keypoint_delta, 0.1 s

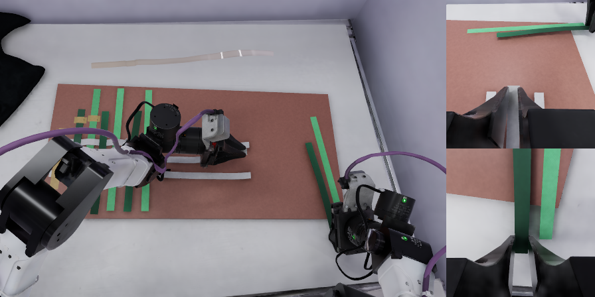R 337 816 160, -9 90 43, 99 2 16, 15. L 123 774 332, 100 9 3, 3 -2 -100, 14. Camera 847, 10 91 39, 99 -11 0

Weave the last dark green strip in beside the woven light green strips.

R502483501510500504496499502 L500495500499498514500497486
